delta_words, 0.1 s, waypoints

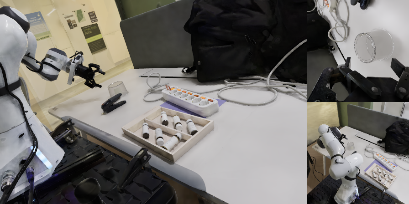R -388 264 1156, 77 62 -15, -60 79 14, 89. Camera 373, -11 38 92, 96 29 0

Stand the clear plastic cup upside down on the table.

R left 6 up 25 near 13 cw 1 tipleft 4
